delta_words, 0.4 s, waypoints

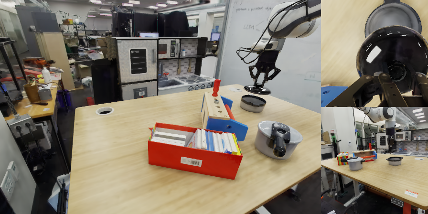R 508 240 758, -1 100 -1, 91 0 -41, 30. Camera 392, 1 45 89, 100 -2 0

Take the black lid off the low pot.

R left 46 down 15 near 87 cw 1 tipright 1 close 30
